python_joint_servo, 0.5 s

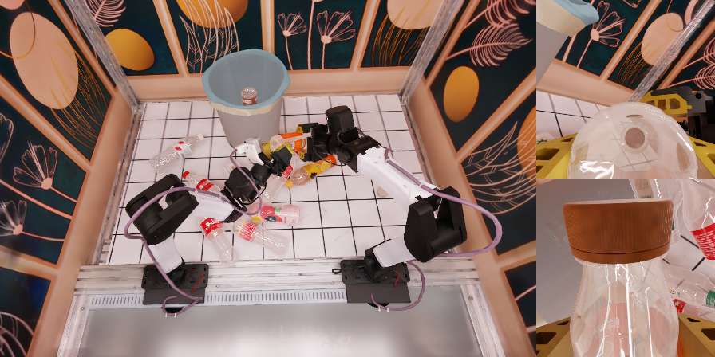R joints 24 82 60 -17 -19 104, 360 -92 210, 55 59 -60, -71 -5 -70, 54. L joints -51 101 37 73 -16 -33, 328 -29 237, 81 -57 16, -54 -61 58, 55. Camera -188 -1 952, 49 1 -87, -2 -100 -3
right.servo_j([0.425, 1.430, 1.054, -0.302, -0.339, 1.824])
right.gripper.move(0.054)
left.servo_j([-0.890, 1.759, 0.654, 1.273, -0.273, -0.576])
left.gripper.move(0.055)

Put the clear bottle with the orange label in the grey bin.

right.gripper.move(0.086)
left.servo_j([-0.890, 1.761, 0.654, 1.276, -0.273, -0.576])
left.gripper.move(0.015)
